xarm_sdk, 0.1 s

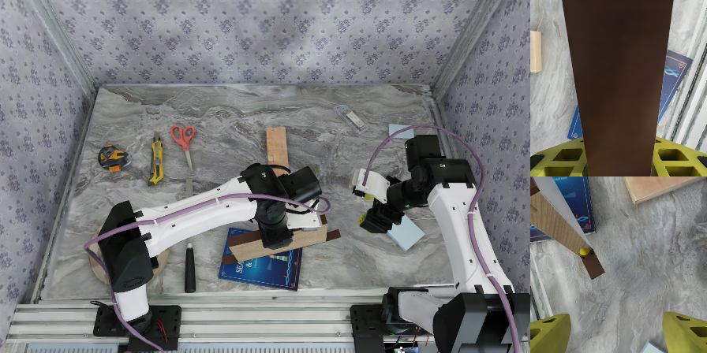R 212 -228 190, 15 47 -87, 95 -32 -1, 60. L 164 -26 159, 3 -12 -99, -98 -20 -1, 22. Camera -144 3 971, 49 0 -87, 0 -100 0
right.set_servo_cartesian([212.3, -227.6, 190.4, -179.4, -29.3, 71.3])
right.set_gripper_position(544)
left.set_servo_cartesian([164.1, -25.8, 159.3, -179.6, -7.2, -78.4])
left.set_gripper_position(201)

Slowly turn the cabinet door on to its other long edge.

right.set_servo_cartesian([213.3, -226.0, 191.2, -179.4, -29.7, 71.3])
right.set_gripper_position(548)
left.set_servo_cartesian([155.7, -7.6, 147.3, -180.6, 0.6, -78.4])
left.set_gripper_position(0)
